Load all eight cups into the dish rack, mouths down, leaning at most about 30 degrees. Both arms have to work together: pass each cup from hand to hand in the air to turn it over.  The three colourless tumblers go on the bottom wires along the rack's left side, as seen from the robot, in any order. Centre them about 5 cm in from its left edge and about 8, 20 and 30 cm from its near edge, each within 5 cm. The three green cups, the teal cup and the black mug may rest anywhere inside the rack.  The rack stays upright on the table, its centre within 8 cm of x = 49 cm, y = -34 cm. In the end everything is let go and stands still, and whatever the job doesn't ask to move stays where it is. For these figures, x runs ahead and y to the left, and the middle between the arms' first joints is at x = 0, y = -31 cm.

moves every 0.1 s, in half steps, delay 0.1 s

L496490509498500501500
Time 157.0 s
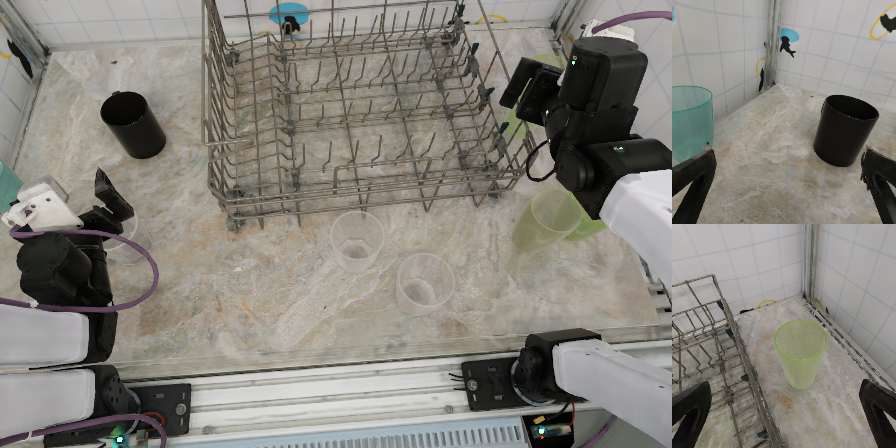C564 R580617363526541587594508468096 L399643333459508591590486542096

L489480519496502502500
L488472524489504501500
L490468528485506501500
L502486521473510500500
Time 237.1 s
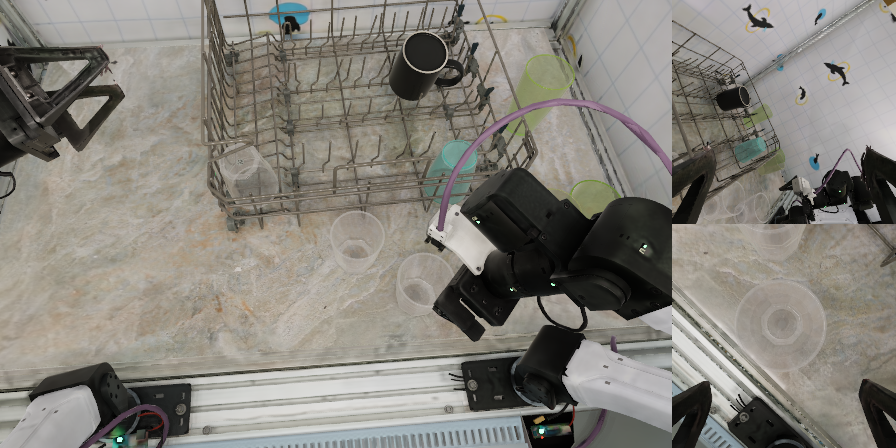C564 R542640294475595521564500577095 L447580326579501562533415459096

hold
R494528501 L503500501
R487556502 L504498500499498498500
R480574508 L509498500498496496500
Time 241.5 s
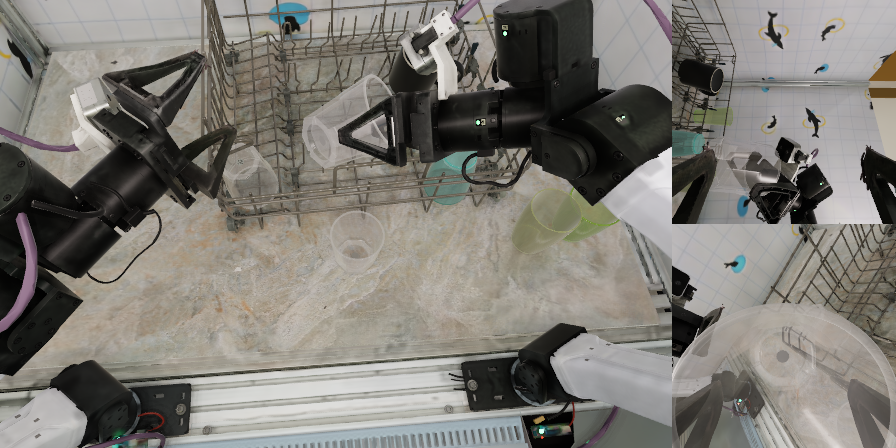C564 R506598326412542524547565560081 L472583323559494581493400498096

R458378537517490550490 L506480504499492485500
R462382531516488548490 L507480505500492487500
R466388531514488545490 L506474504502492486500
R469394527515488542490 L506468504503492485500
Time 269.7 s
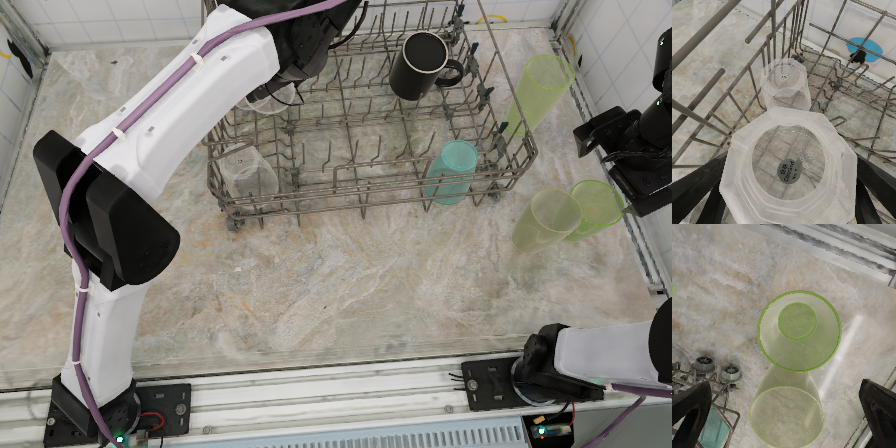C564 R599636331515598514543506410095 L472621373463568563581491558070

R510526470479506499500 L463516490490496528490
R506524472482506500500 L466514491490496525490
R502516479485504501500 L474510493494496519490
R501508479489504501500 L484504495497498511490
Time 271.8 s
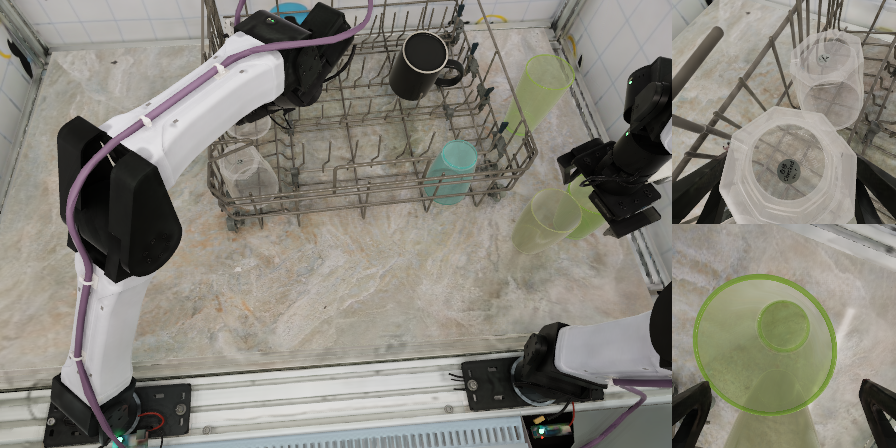C564 R601652332514598510540504408096 L463637374449567554579512561070

R529564496489498497500 L496548502494502492490
R520554494490496498500 L502544499492502493490
R513526511500494496466 L503530496495502494517
R512512519504494495466 L503520496495502496517
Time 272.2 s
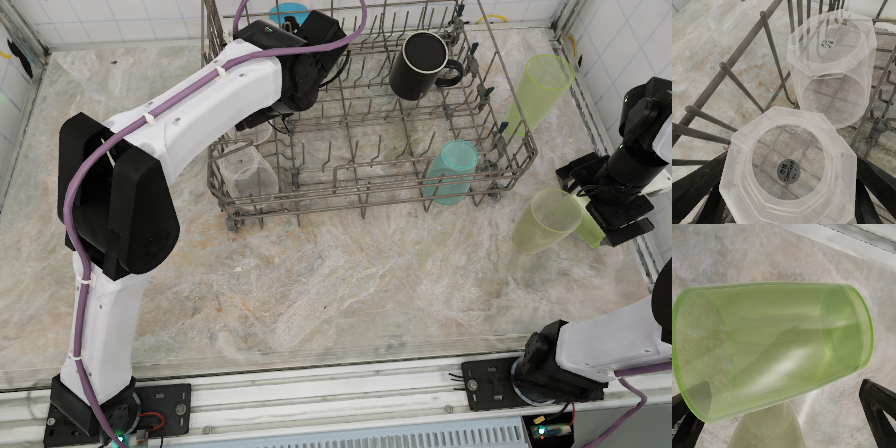C564 R604660329513599502538497408080 L463641374450569552579511561071

R509508518504494495482 L502520495494502496514
R508508516503494496500 L504520495494502496500
R507508514503494496500 L506518495494502496500
R507508514504494498500 L506518495495502496500
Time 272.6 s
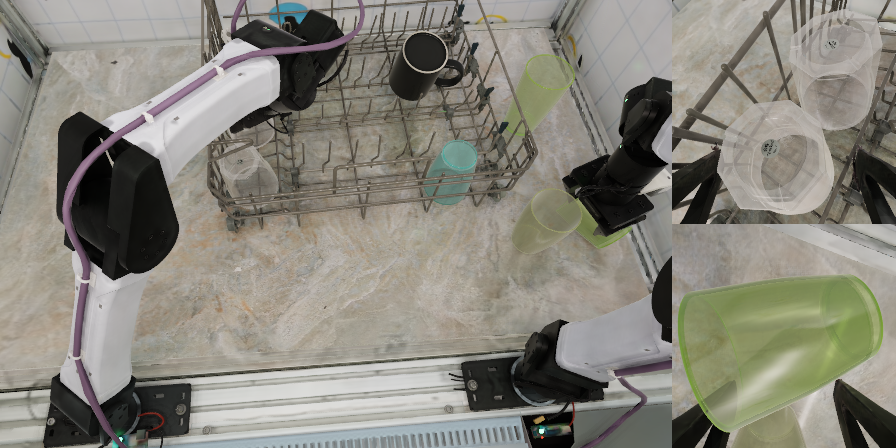C564 R604660330514599503539497408062 L462642374450569552578511561085

R518490518504496498500 L511506486494502496500
R531472520 L514490479492502497500
R543440523 L522460473
R549410529 L526434468
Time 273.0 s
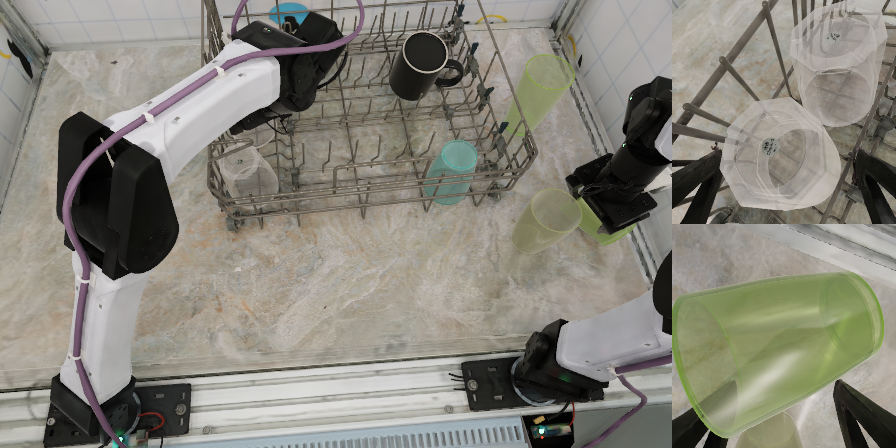C564 R609659332516599505539498408062 L462641373450570551579512561085

R526398520505496504500 L544434464498504492510
R501402506503494510500 L557448457498508487510
R482434491498494514500 L543476462495506489506
R465430493502492521500 L544468464494508480500
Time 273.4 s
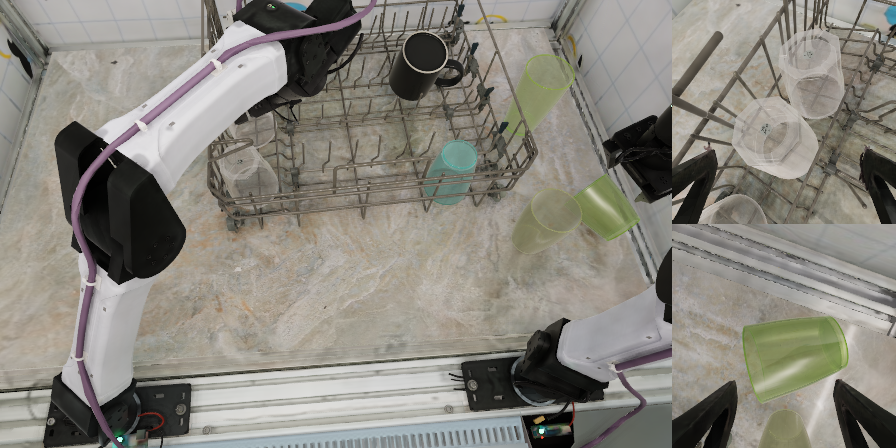C564 R615645338518598511540502408062 L469632371455571554581507558095

R454418499509492527500 L546450467498512470500
R440398506519490533500 L551434467501516459500
R428392508524490537500 L555416463505520453500
R410394504525488541500 L552400462508524446500
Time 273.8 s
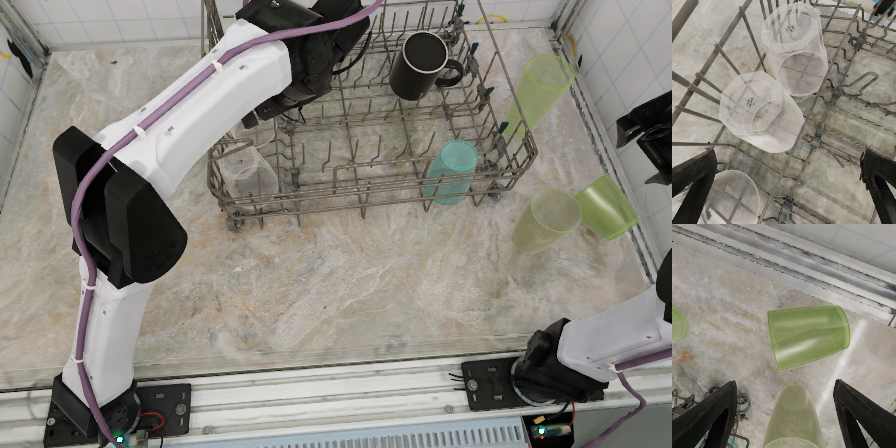C564 R611632340508598517543513410062 L475630367467579553584499554095

R398390503531488543500 L552396466509528444500
R393396501532486544500 L548410471508530446500
R390400500532486544500 L544422477508528451500
R395410502530486541500 L537436481508526455500
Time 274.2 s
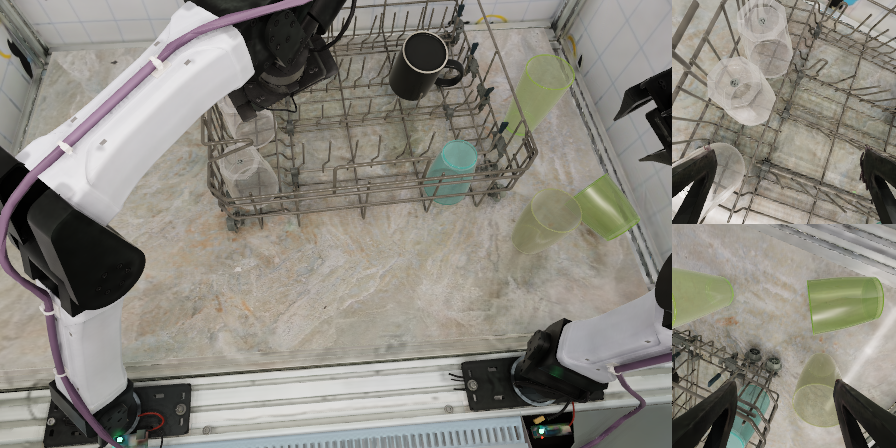C564 R601621342492595529543530415062 L481619362492582556587478544095

R391418502527486540500 L530434484511524456500
R386420502527486540500 L528428484513524455500
R388420501527488540500 L528422485514524457500
R387420499525488541500 L528416485516524453500
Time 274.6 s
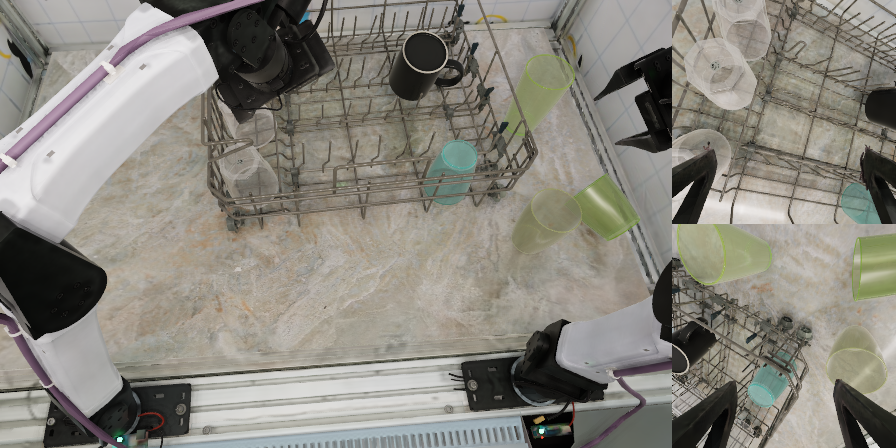C564 R589614344476590537543544421062 L482615359510582556586464538095

R385420499526486543500 L529418483516526453500
R387422499525486541500 L526422480516524456500
R386424498525484544500 L526416480517526455500
R386426498525484544500 L527414479519528454500
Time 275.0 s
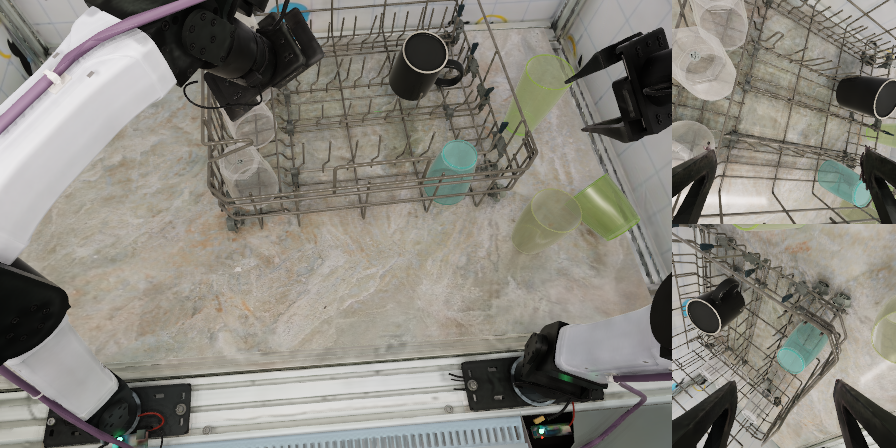C564 R575608345460582541540556427062 L483610357527579556581450531095

R392432499524484542500 L525416478519526454500
R389434499522482543500 L524414476521528453500
R389432499523480544500 L525410474523528452500
R395432498524480542500 L525412474524528454500
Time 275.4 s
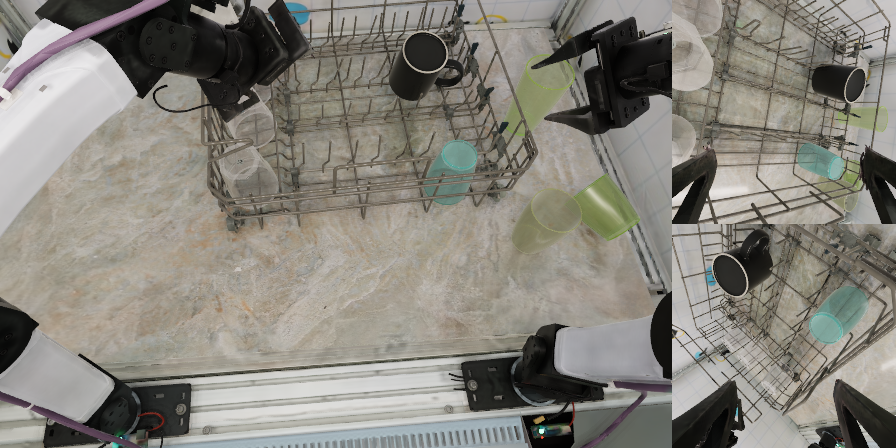C564 R562603345446573542536566434062 L483606354544572554573437525095

R396428495523480544500 L524408472524530454500
R393424492523478544500 L523406470525530451500
R403426491522478543500 L521408471524528454500
R401424488522476543500 L519406468525530453500
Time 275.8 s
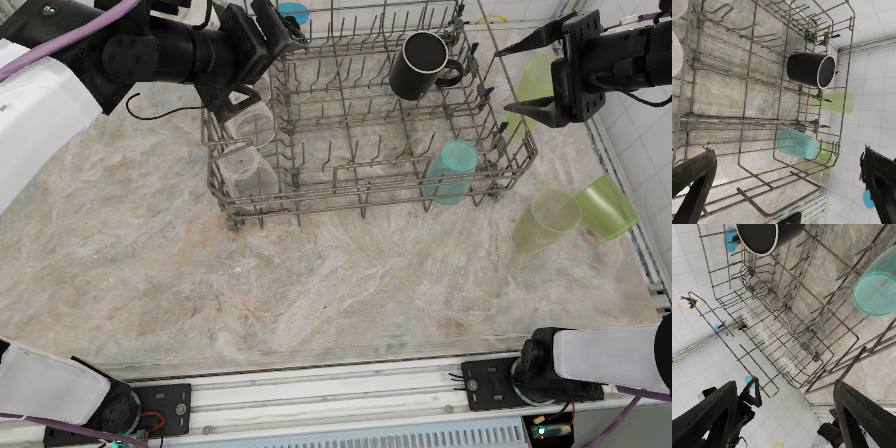C564 R548600346432561541531574440062 L482602351559562552563425517095

R401420486523474544500 L519402463525532449500
R410424483521474541500 L517406464524528454500
R409418480521472541500 L516402460525530451500
R408414478520470544500 L517396455525534449500
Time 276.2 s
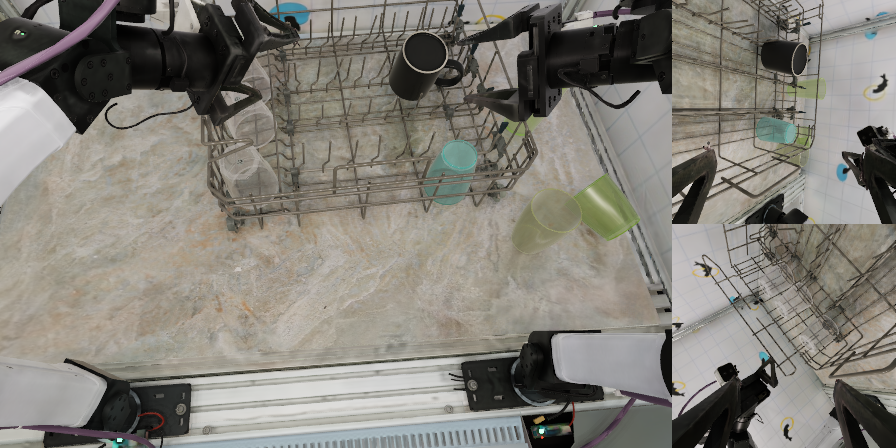C564 R537596347421549537524580446062 L483597349573548548551414509095

R419420474519472537500 L512406458522530455500
R419416470520470539500 L510402454524532454500
R416410467521468541500 L509398448525536451500
R433420467520472535500 L508410451522532460500
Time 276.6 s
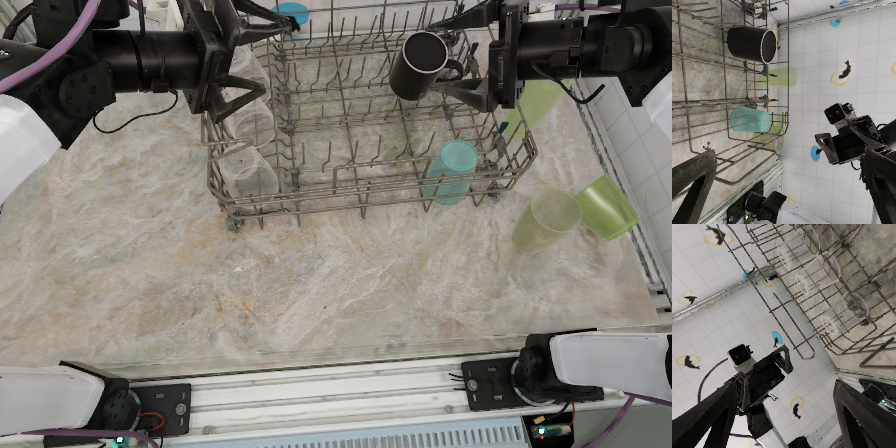C564 R525592347412536531518585451062 L482592346585533542535406503095

R433418462520470535500 L507406449525534460500
R441416463519470533500 L506406445526536462500
R443424459517470529500 L502414447523532466500
R449428459516470528500 L500418448523530470500
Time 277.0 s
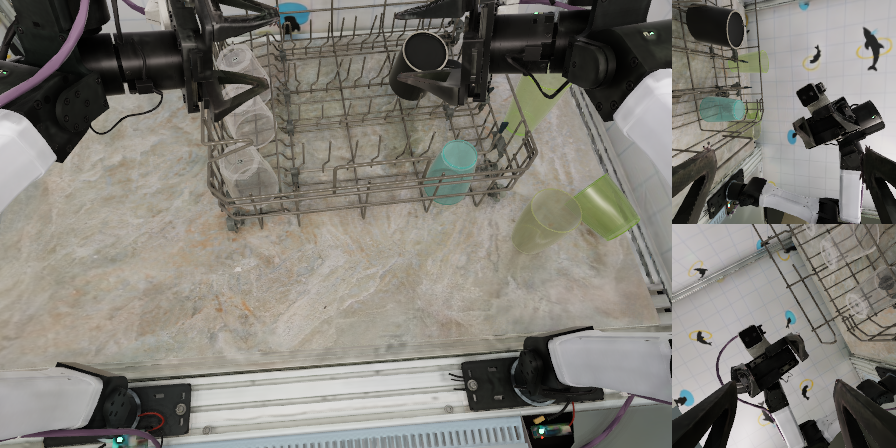C564 R517587346407526525512588455062 L482588344592520535522402498095

R456438462515472524500 L502420447523528475500
R458444463513474520500 L500426448522526477500
R464450465512476519500 L499432451519524481500
R468458469508478516500 L499440454519522484500
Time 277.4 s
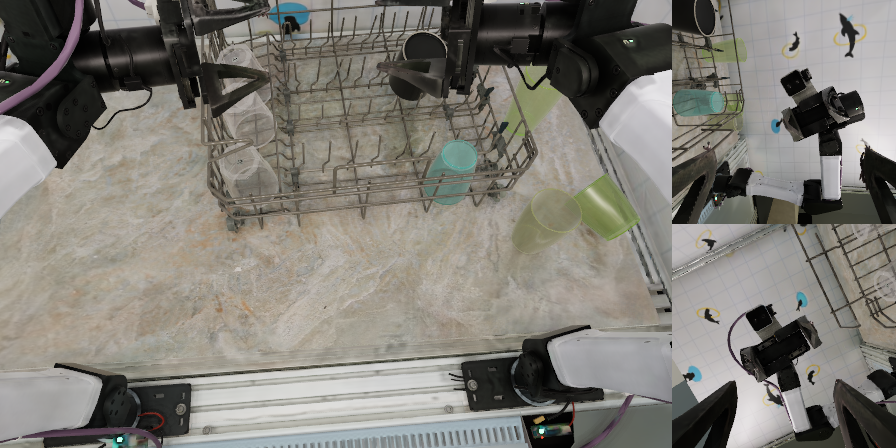C564 R511581343403516518507591460062 L482583341596509527511401494095

R472466472507480514500 L500444455518520486500
R475468473506480512500 L500452457517518489500
R475470473506480512500 L501456459517518489500
R474470471507480510500 L500458462516516492500
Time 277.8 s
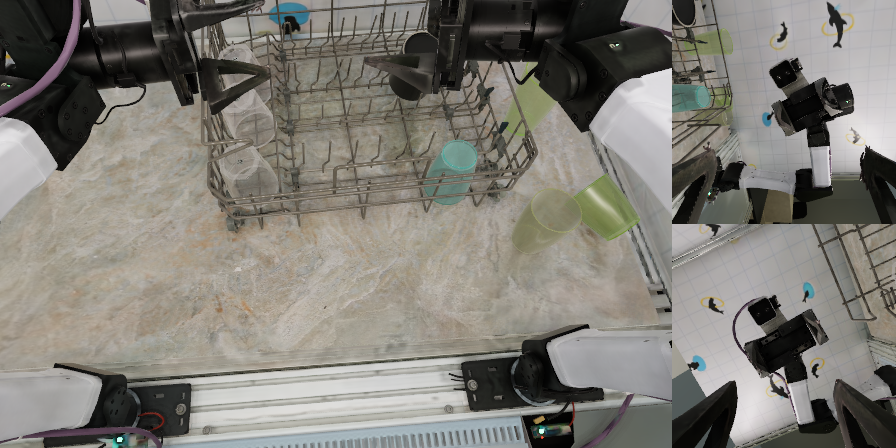C564 R508579342402512515505592461062 L482580340597504522506401491095

R478474471507482510500 L500460464514514493500
R484476472506484508500 L499464467514512493500
R489476474506486508500 L498466470513510495500
R490480476505486506500 L496470471513510495500
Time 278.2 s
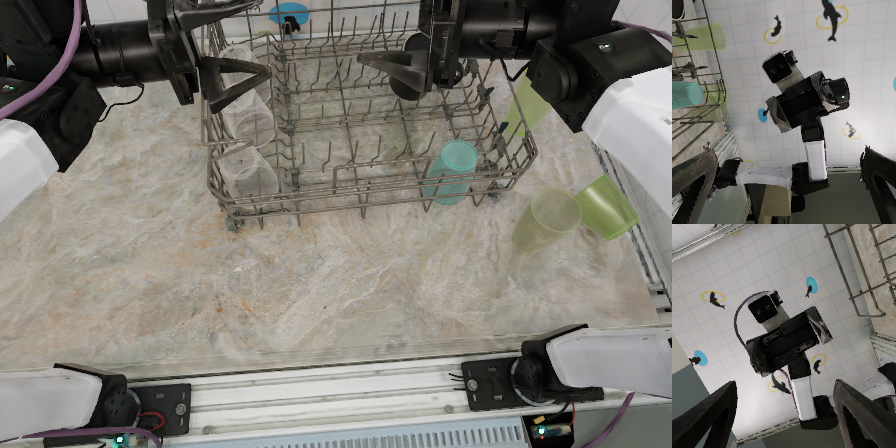C564 R507578342401510514504592462062 L483579339598502520504401490095

R492482475505486506500 L497470472513508495500
R492482475505486504500 L498472474512506496500
R494486479505488504500 L498478479510504497500
R494488485504492503500 L500486487506504499500
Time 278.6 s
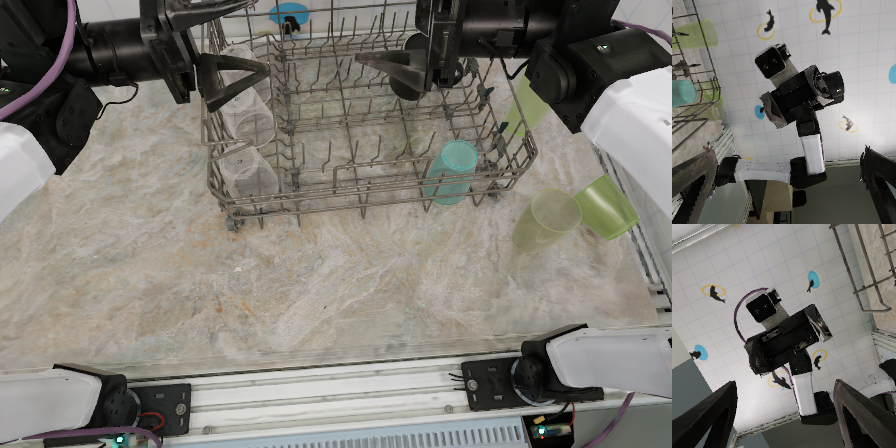C564 R506576340401508509504593463062 L482576336599500517502401485095

R497490490
R500494496 L500506504
R502496499 L501506506
L501506506
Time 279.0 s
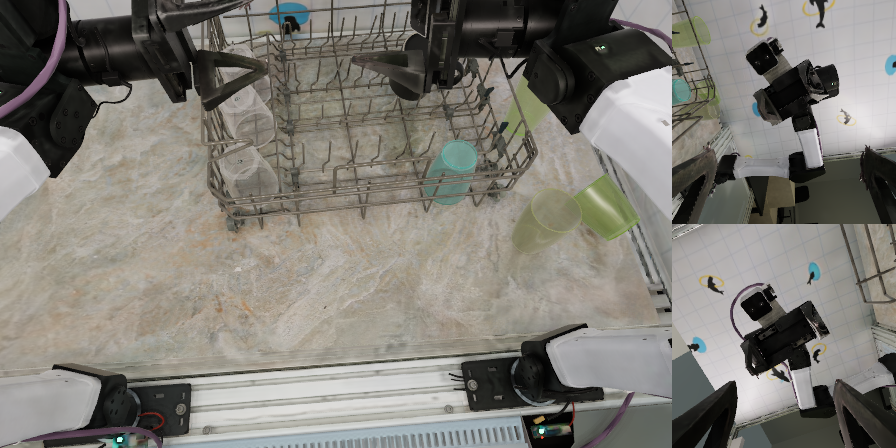C564 R505576339401507507504593464062 L482575334599499516502401483095

R503496501 L501506506
R503496501 L501506506
L501506506
L501506506
L501506506
L501506506
L500504504
L500504504
hold
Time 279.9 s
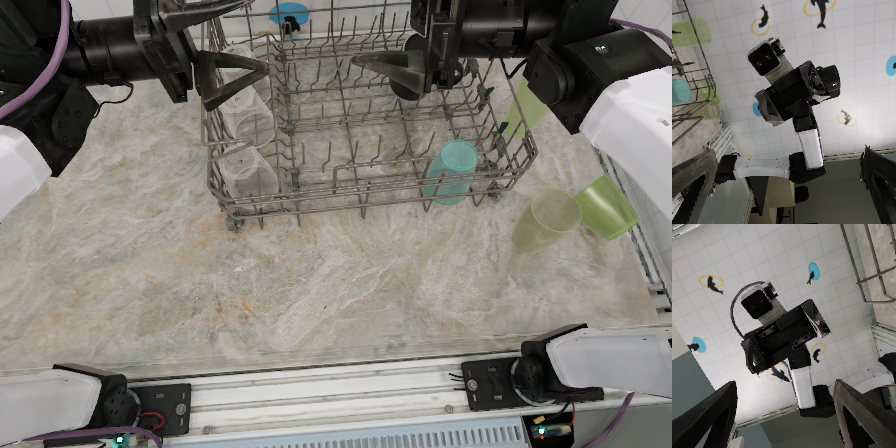C564 R505576339401507507504593464062 L482575335599499516502401484095

hold
hold
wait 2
R502506499504502495534
R504514498507502492534
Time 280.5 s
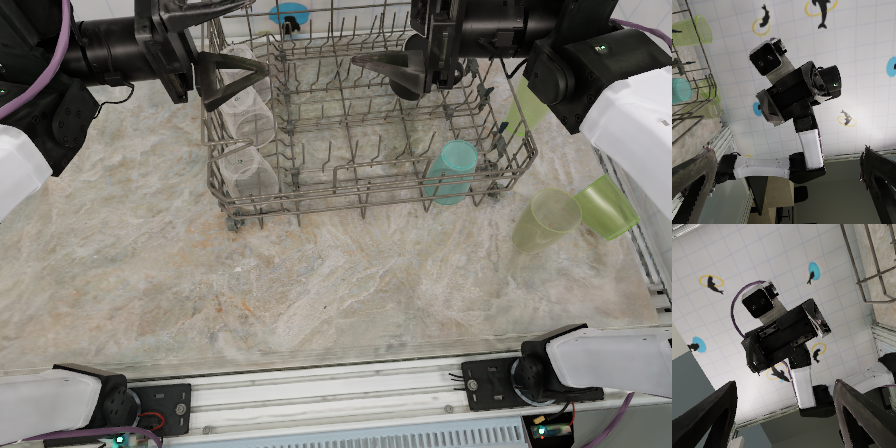C564 R505576339401507507504593464070 L482576335599499516502401485095

R508528498511504486517
R512538496514504479500
R516550496517506471500
R522556495519506468500
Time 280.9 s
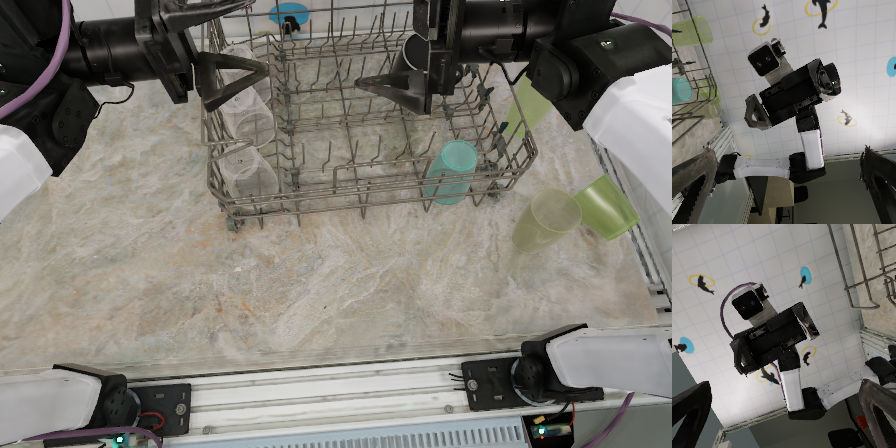C564 R506579338401514508511595470095 L482576335599499516502401485095

R531568495521506462500
R538576496521506458500
R549580495521504453500
R554580492522500451500
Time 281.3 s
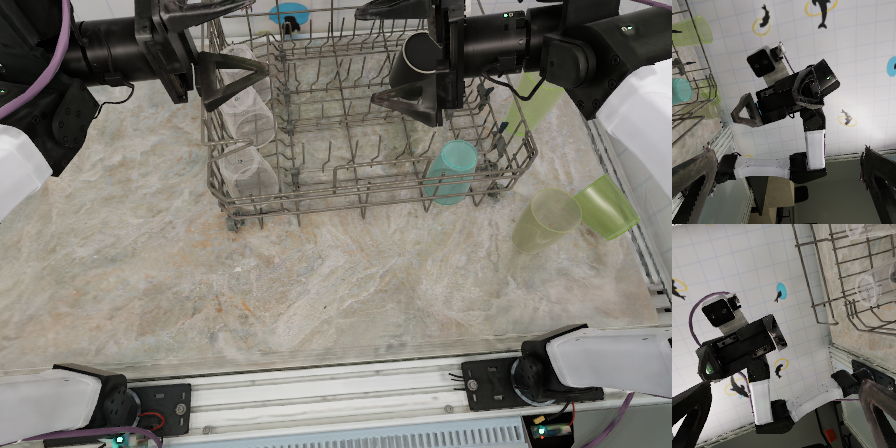C564 R509586338405528513525594479095 L482576335599499516502401484095

R565584491520496447500
R570588491516494444500
R579590491513492442500
R583594491508490442500
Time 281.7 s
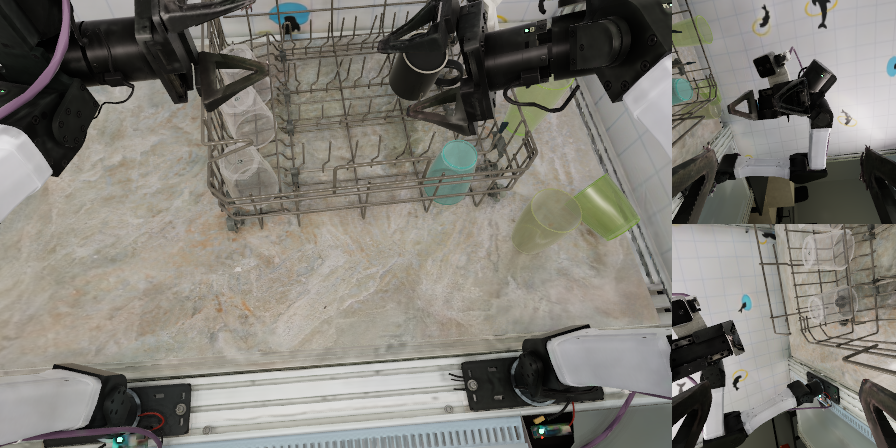C564 R519593337414547518546588492095 L482576335599499516502401484095

R563578490502490456500
R566574489500488457500
R572570488500486457500
R567560490500488462500
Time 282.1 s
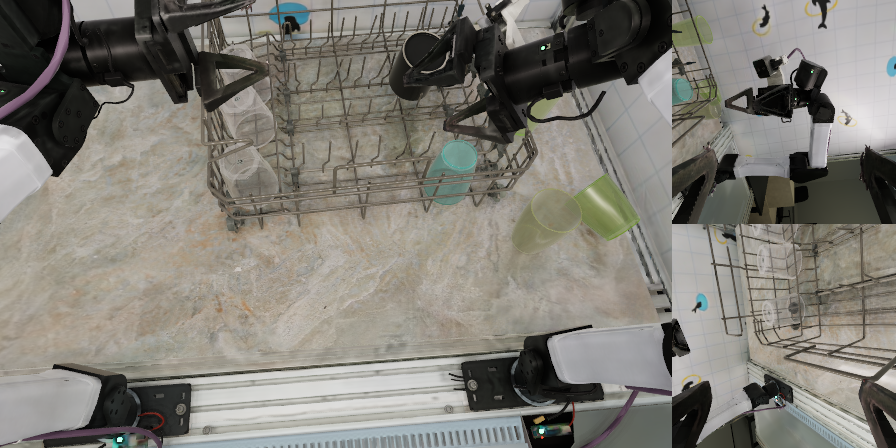C564 R530602337427565520567574501095 L482576335599499516502401484095

R571560490499486462500
R577562488498484461500
R575558488495484464500
R579558487494484462500
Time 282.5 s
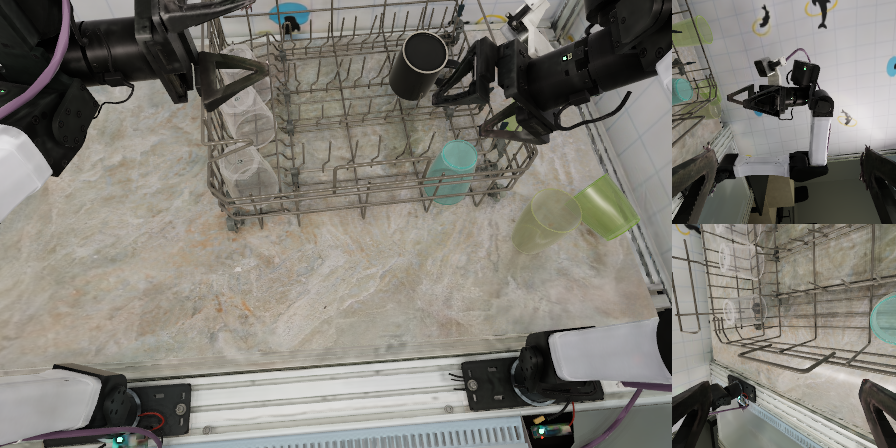C564 R542608337439576520579561507095 L482576335599499516502401484095

R581556487492482462500
R581554487492482463500
R586554487490480463500
R587556485488478463500
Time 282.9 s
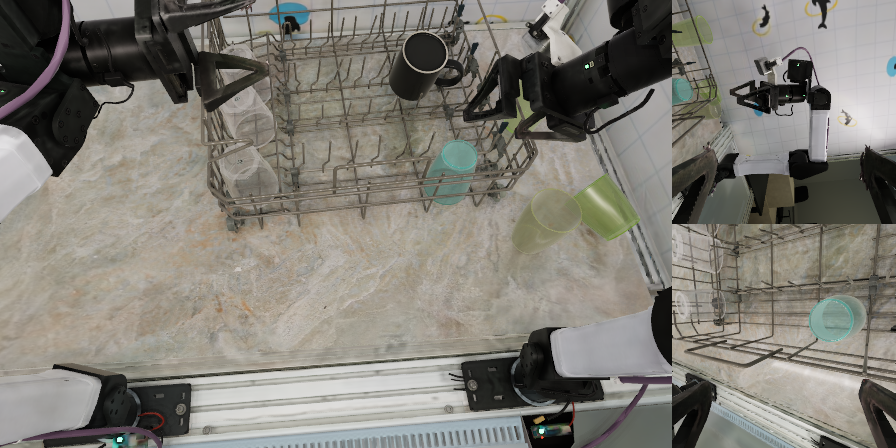C564 R552612338450584520587548513095 L482576335599499516502401484095

R589554486486478464500
R590556487484476465500
R590556487485476467500
R591556489484476468500
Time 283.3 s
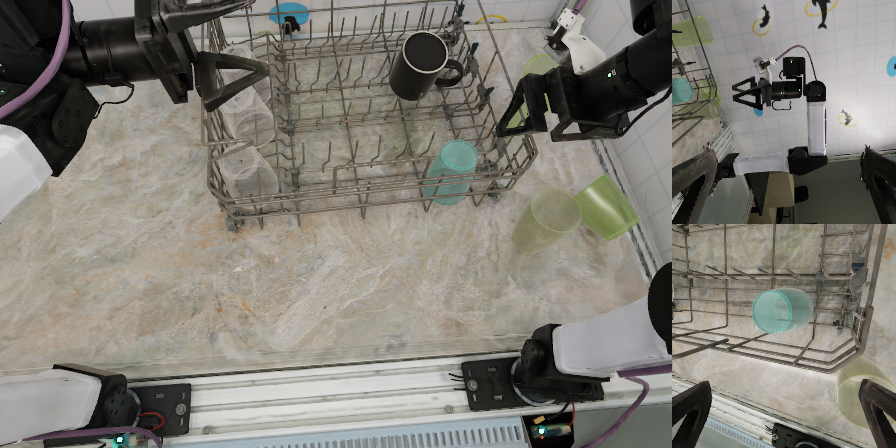C564 R568619339466593516593530521095 L482576335599499516502401484095

R564542485484480477500
R562542486481480476500
R567544486479478477500
R581548487477478473500
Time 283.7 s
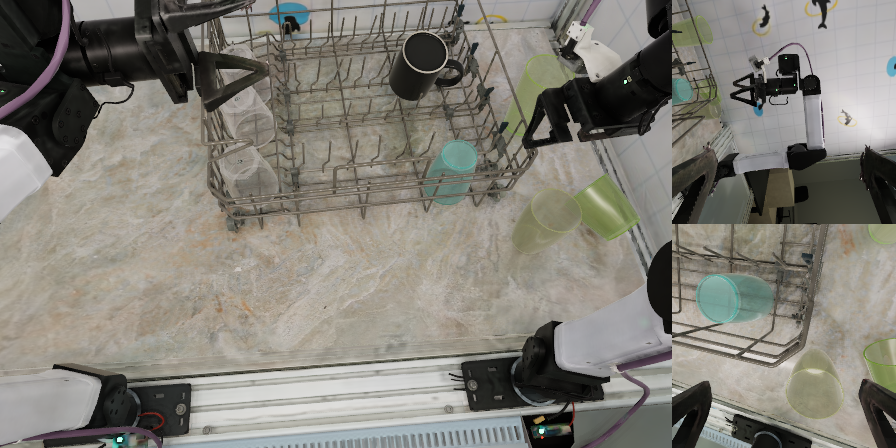C564 R577623340476596513594520529095 L482576335599499516502401484095

R590556487475476473500
R588558488472474472500
R582554489475474473500
R582556494474472471500
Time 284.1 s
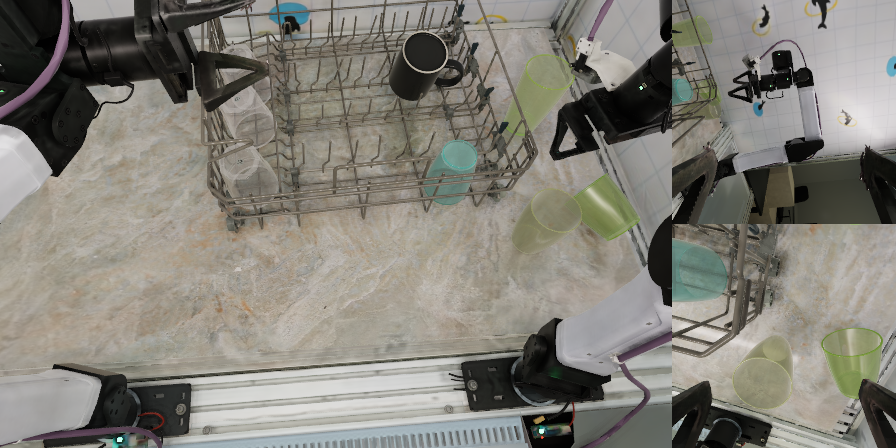C564 R591630341489599504592508538095 L482576335599499516502401484095

R581556496474472471500
R573552498476474474500
R564550498476478476500
R554546495478480480500
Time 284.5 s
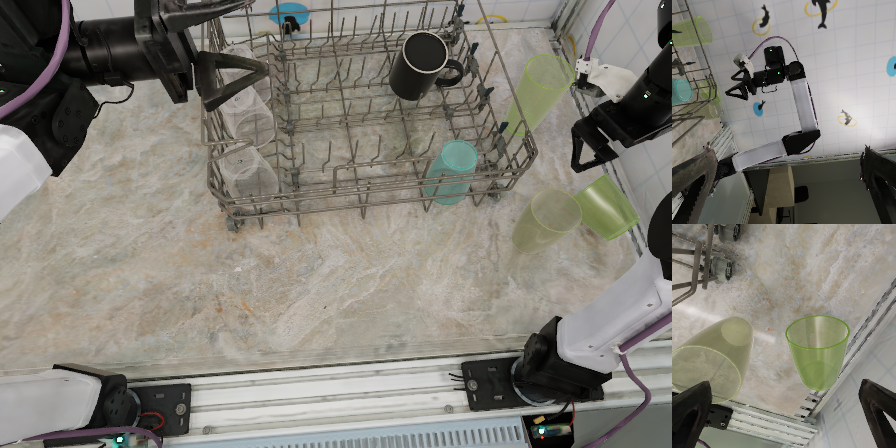C564 R601636342502600496587500549095 L482576335599499516502401484095

R546542494479482481500
R539542493481486485500
R532538488481490489500
R524540485480492492500
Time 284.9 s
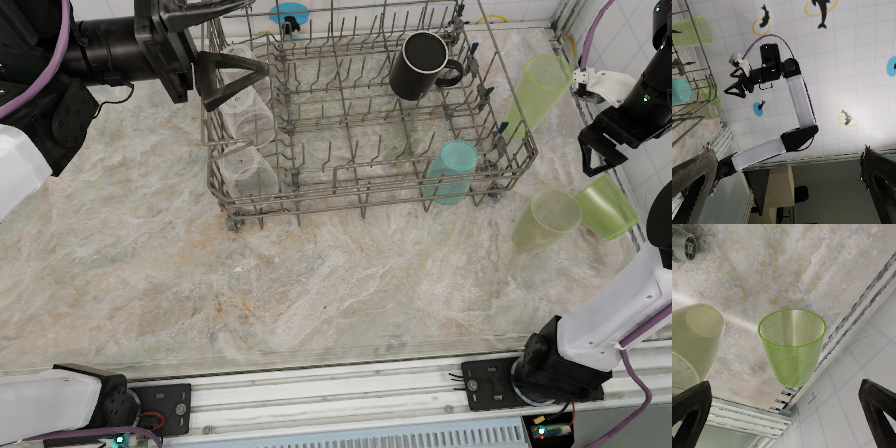C564 R606638344511599494583494555095 L482576335599499516502401484095

R519542481478494493500
R517546480477494494500
R516548478477494494500
R515550477477494494500
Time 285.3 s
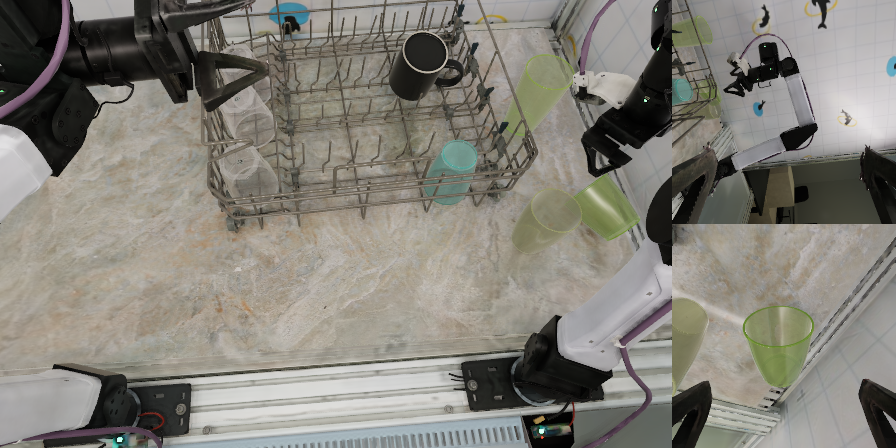C564 R609640345516599494581491558095 L482576335599499516502401484095

R510546477477494494500
R508540476479496498500
R503536476479498499500
R502536474480498501500
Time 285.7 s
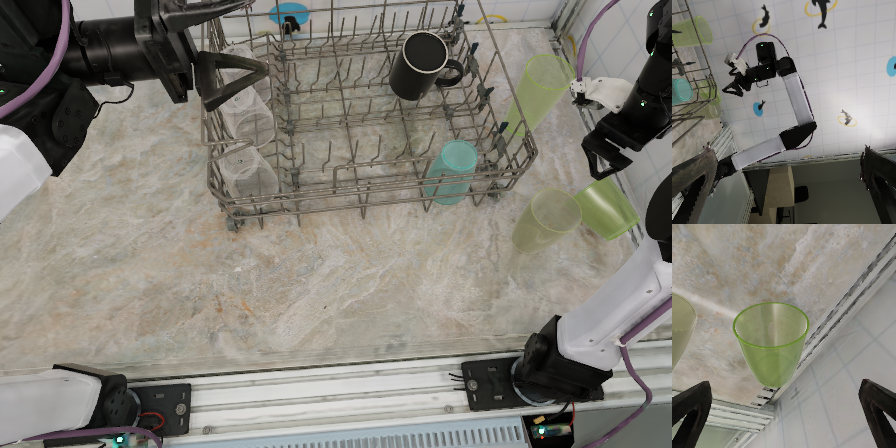C564 R611641345518598493580489560095 L482576335599499516502401484095

R501536475480500501500
R500536473480500501500
R498528479483500502500
R499514485489500501500
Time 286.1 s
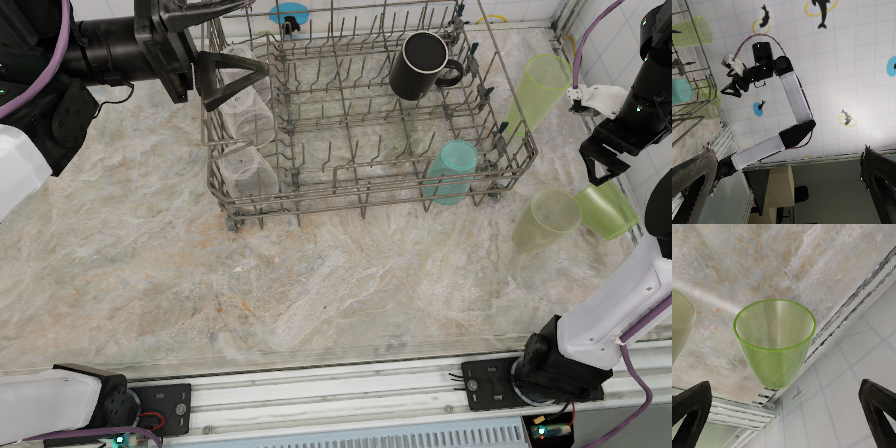C564 R611645343518597487579493560095 L482576335599499516502401484095

R499504489494500501500
R497500490
R497500490
R495500491
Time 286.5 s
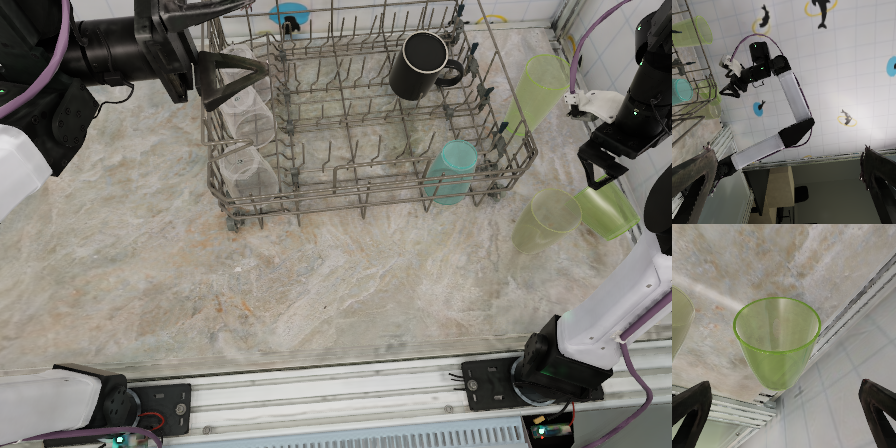C564 R611645343519597486579494561095 L482576335599499516502401484095

R496500493
R497500495
R498500496
hold
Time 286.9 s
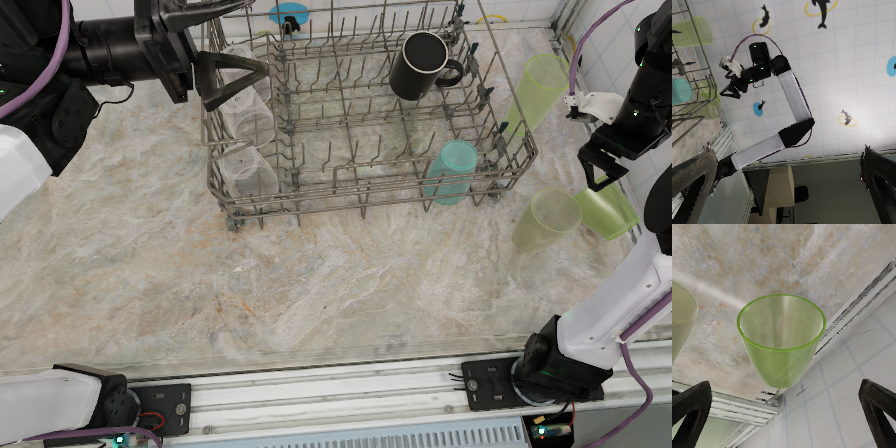C564 R611645342518597484579495561095 L482576335599499516502401484095

hold
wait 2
R510524488500502500500 L502498499
R519548477501506502500 L502498499500498500500
R526568476504506500500 L504498498500496500500
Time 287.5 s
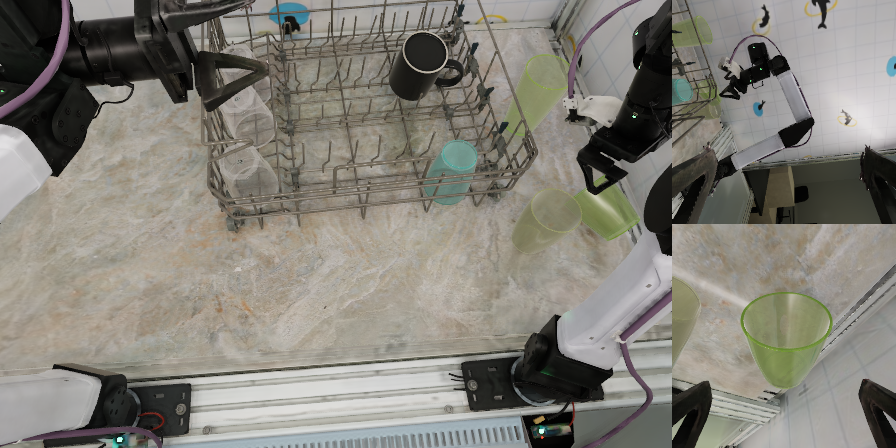C564 R610649338516596479580500560095 L482575335599499516502401484095

R531562495513506498500 L505498497
R525534519520502494500 L505498497
R518526536521500494500 L505498497498494501500
R510526537520498494500 L507498496498494501500
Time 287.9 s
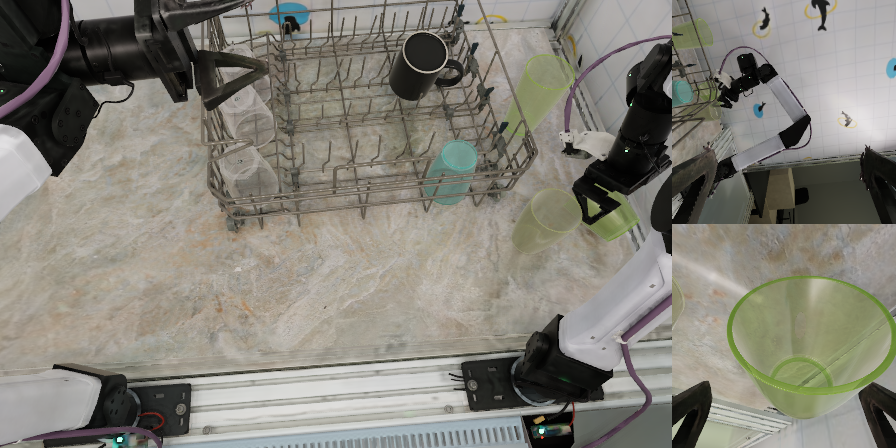C564 R613659334515596477581502558095 L482576336599499517502401485095

R507530535518500495500 L508496494500494500500
R504522529514500497500 L507494492
R505520531513500498500 L508492489503494501500
R504520529512500496500 L508492489
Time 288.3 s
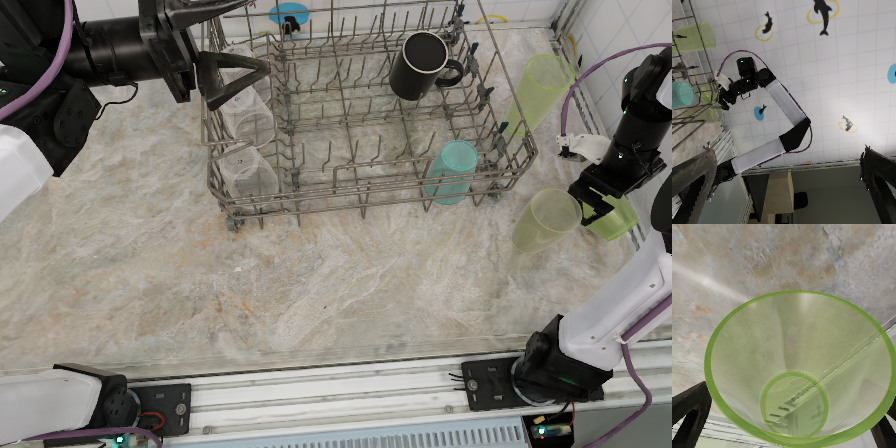C564 R613662335516597479581499558095 L483576336598500519503401486095

R501522529510500497500 L509492486
R499520525510500497500 L508488485
R499518525510500497500 L507486483504494500500
R500520522510500497500 L509486482504494500500
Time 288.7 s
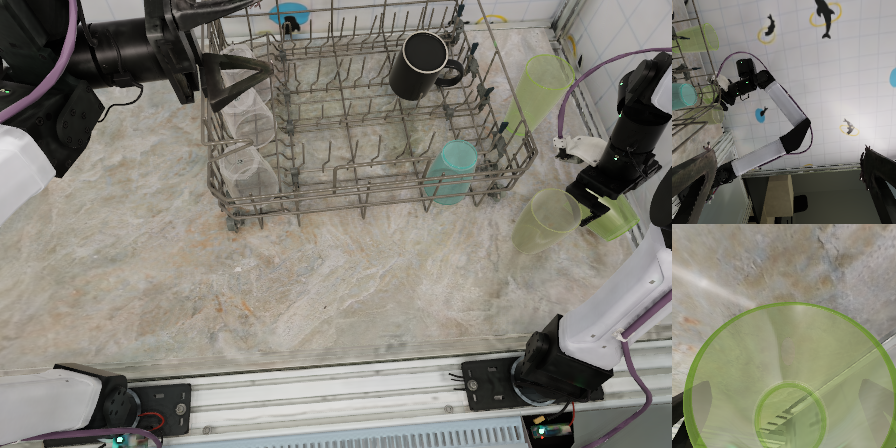C564 R614665336516597480581499558095 L484577337598501521503401487095

R501520520510500497500 L509486482504494500500
R503516519510500497500 L505488484504496500500
R502510521510500497500 L504492487
R503504523510502497500 L503492487
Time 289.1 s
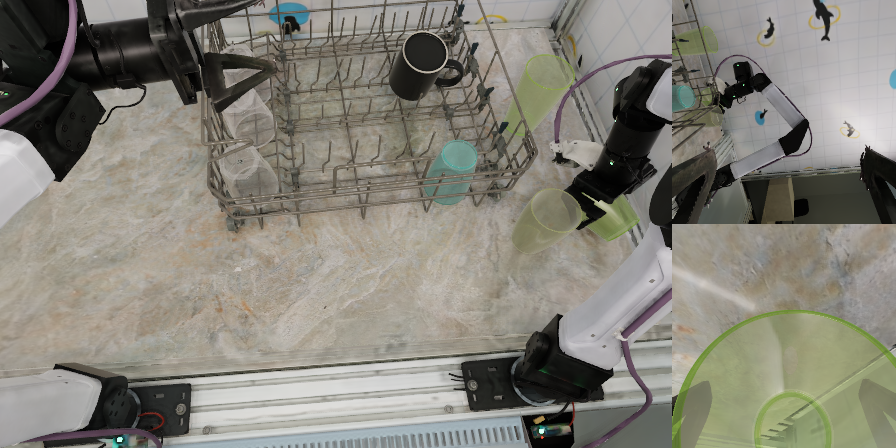C564 R614667336516597480581499559095 L484576336597501522504401487095

R502504521510502497500 L503492485
R502502521508500498500 L503492485
R502502521508500498500 L502492486
R502502517508500498500 L500498491
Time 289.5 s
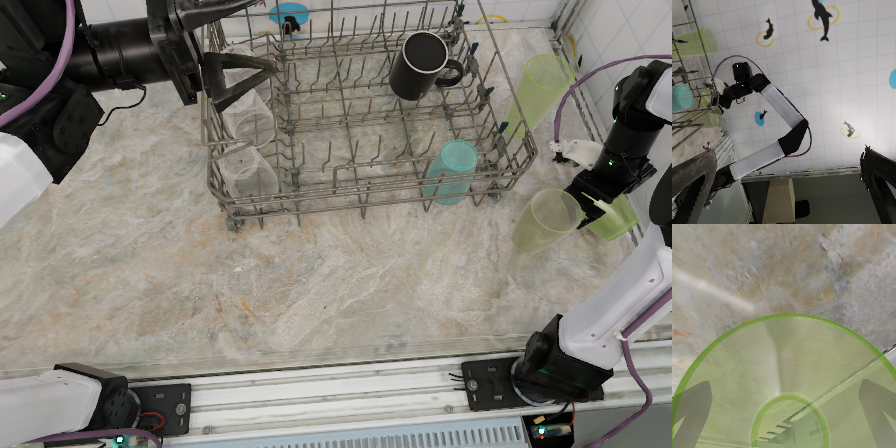C564 R614668337517597481581498559095 L485574335597500523504401485095

R500500513506500499500 L499506498
R500498509 L501510502
R498498505 L501512502
L501510502
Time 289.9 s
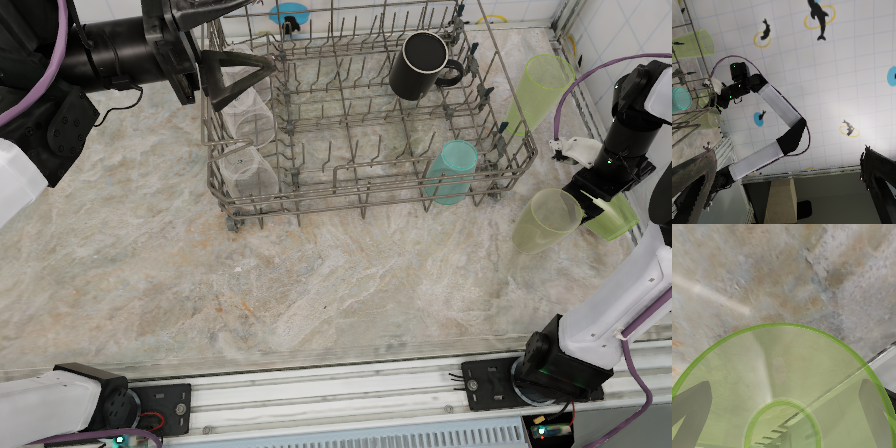C564 R614668338517597483581496559095 L485574334597500523504401484095

L501508502
L501504502
hold
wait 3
R500498500500502500466 L504502500501498502500
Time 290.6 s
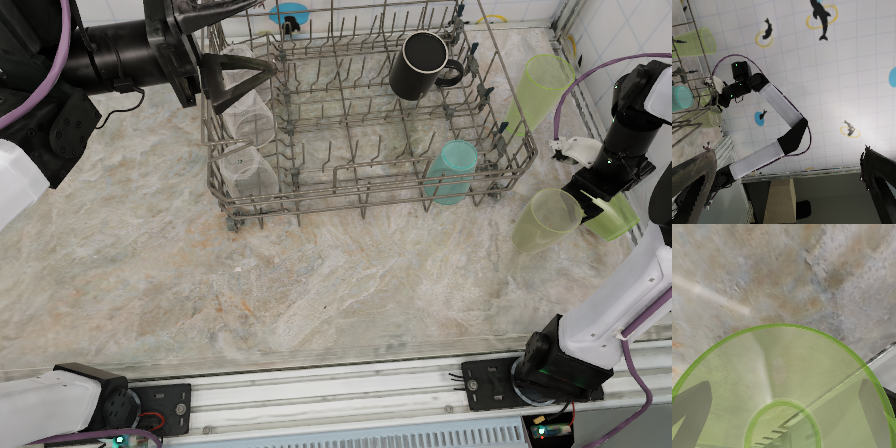C564 R614668338517597483581496559095 L485574334597500523504401485095

R500498500500500500466 L506502499501494502500
R497474504500500500482 L508502498501492502500
R496448505500500500483 L506500499501492502500
R494422505500500500483 L504494495503490501500
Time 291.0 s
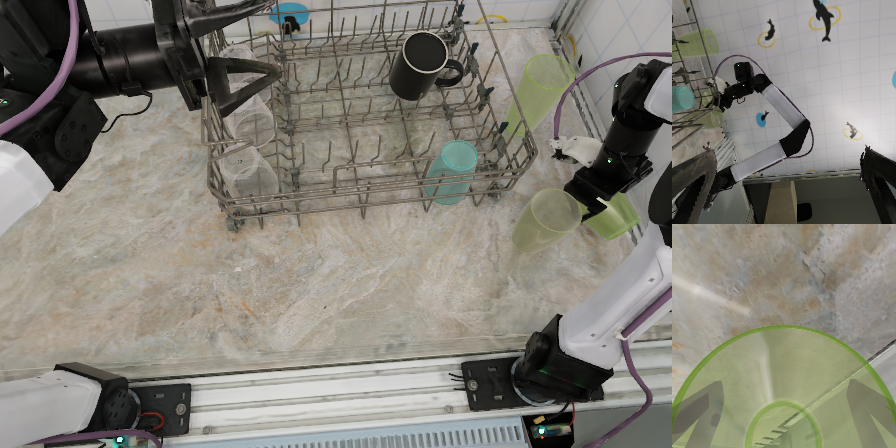C564 R614666340518597484581495558080 L486576334597502525505401486095

R491406496 L504492495504490500500
R482398487500506504490 L504492494504490500500
R472392481504512507490 L502494495505490502500
R473412478505512504490 L499494498504492500500
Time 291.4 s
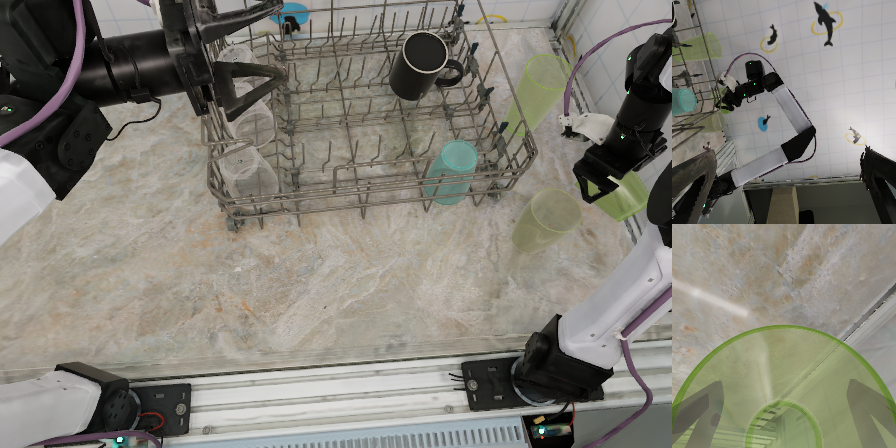C564 R614657343517597486582494557080 L488576334596502528506401485095

R464410478508516507490 L499496498504492500500
R455410478512522510490 L501496497504492500500
R460418483512520510490 L502492495504494500500
R453412484516524510490 L501490493507494501500
